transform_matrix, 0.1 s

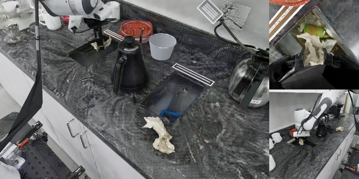R 635 245 8, 14 -1 -99, -64 -77 -9, 45. Camera 117 -432 557, 52 47 -72, 67 -74 0
matrix: 0.759 -0.635 0.142 0.635 -0.641 -0.768 -0.007 0.245 0.113 -0.086 -0.990 0.008; gripper: 0.045

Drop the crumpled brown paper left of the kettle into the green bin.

matrix: 0.766 -0.628 0.139 0.636 -0.633 -0.774 -0.005 0.244 0.111 -0.084 -0.990 0.005; gripper: 0.005
